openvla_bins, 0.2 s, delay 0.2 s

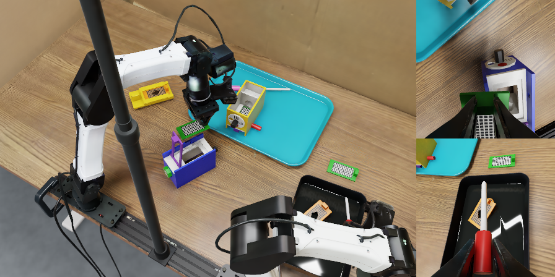R 317 202 931, 2 -21 98, 93 37 6, 15. L -13 -52 1142, 9 61 79, 40 70 -59, 16. Camera 1067, -1 -56 -83

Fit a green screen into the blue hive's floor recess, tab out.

128 128 128 128 128 128 0 132 136 129 128 127 124 0
